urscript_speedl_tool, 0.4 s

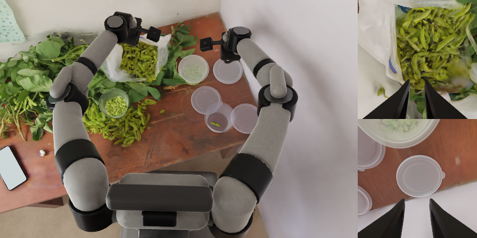R 192 1063 569, 1 100 1, 3 -1 100, 33. L -162 1047 623, 1 100 6, -21 6 -98, 20. Camera 1186, 1 96 29, 100 -1 0

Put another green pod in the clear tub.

speedl(in_tool([0.000, 0.000, 0.000, 0.00, 0.00, 0.00]), a=5) # right
rq_move(159) # right
speedl(in_tool([-0.004, -0.002, 0.020, 0.00, 0.00, 0.00]), a=5) # left
rq_move(194) # left
